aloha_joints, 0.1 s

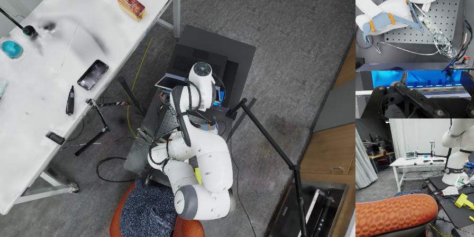R joints -141 -53 -35 -157 -26 108 22, 11 -313 272, 4 0 -100, 100 5 4, 88. Camera -43 61 1273, 9 -23 -97, -94 -34 0
[-2.456, -0.925, -0.610, -2.733, -0.459, 1.885, 0.382, 1.00]

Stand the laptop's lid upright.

[-2.382, -0.775, -0.650, -2.582, -0.459, 1.890, 0.344, 1.00]
